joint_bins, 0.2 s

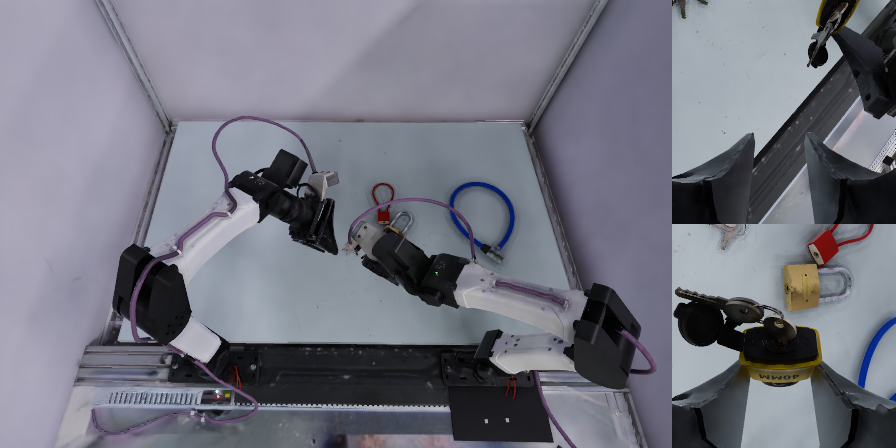R joints 58 71 44 -23 27 -13, 230 -99 120, 70 25 -67, 67 -56 49, 43. L joints -31 88 72 -49 35 -13, 225 51 173, 2 -68 -73, -45 -66 60, 35. Camera -186 26 966, 51 1 -86, 1 -100 0

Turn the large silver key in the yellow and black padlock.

94 141 147 89 95 131 0 128 128 128 127 128 129 106
